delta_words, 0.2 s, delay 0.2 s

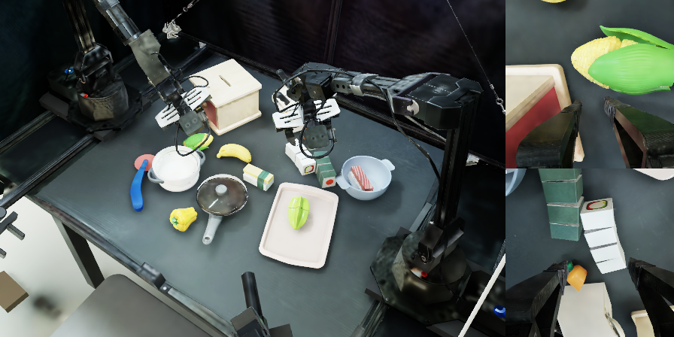R 136 815 823, 12 99 12, -97 14 -19, 55. L -142 880 936, 33 93 17, -82 37 -43, 20. Camera 915, 0 75 67, 100 -1 0

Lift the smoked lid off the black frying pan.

R right 5 up 4 away 59 ccw 7 tipright 3 open 1 L down 5 near 23 tipnear 1 cw 1 tipleft 1 close 1
